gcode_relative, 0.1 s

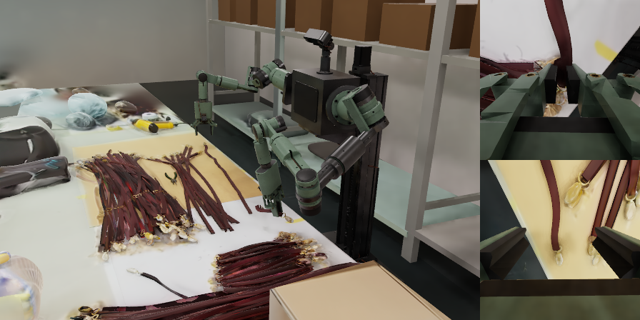R 269 -768 94, 1 1 -100, 97 -23 0, 74. L 279 280 101, -27 -3 -96, -81 -53 24, 10. Camera 931 1680 864, -32 -88 -34, -94 34 0

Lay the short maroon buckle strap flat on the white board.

T1 G91 G1 X0.0 Y0.0 Z0.0 A0.0 B0.0 C0.0 S75.3
T2 G91 G1 X-7.7 Y19.3 Z-8.9 A0.5 B0.8 C-0.3 S0.0
